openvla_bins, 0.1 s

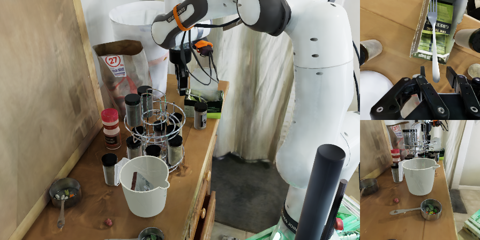R 5 -109 1325, 2 82 57, 15 56 -81, 41. Camera 797, 0 -81 -59

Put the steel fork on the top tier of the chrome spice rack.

128 128 128 128 128 128 110
